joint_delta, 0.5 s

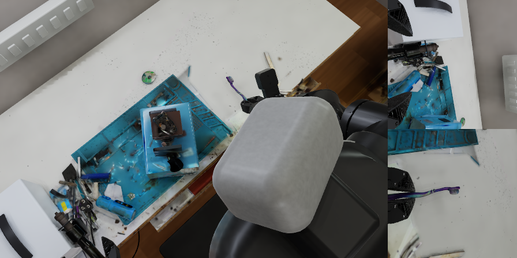R joints 35 -22 -8 -145 -65 53 -56, 301 -283 58, 58 -18 -80, -30 -95 0, 10. L joints 56 6 50 -162 28 49 -33, 273 337 207, 80 -21 -57, -26 -97 -1, 92. Camera 112 126 1013, 23 -21 -95, -67 -74 0

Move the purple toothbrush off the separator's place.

R496501491494493504497490
